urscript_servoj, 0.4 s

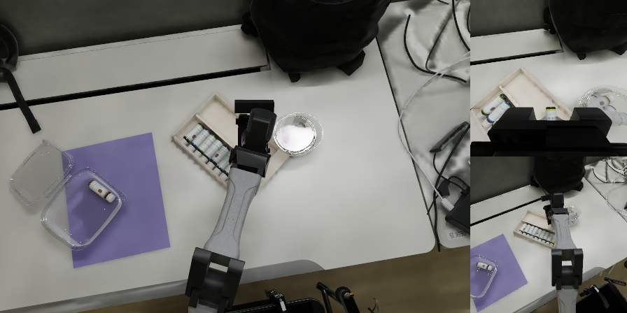R joints -27 155 138 -32 -10 -12, 577 -266 65, 64 -13 -76, -19 -98 1, 20. Camera 251 -164 1089, 27 -5 -96, -18 -98 0
servoj([-0.4641, 2.7121, 2.4046, -0.5650, -0.1733, -0.2140])
rq_move(185)

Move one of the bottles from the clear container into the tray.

servoj([-0.4755, 2.7847, 2.4820, -0.5513, -0.2034, -0.2330])
rq_move(208)
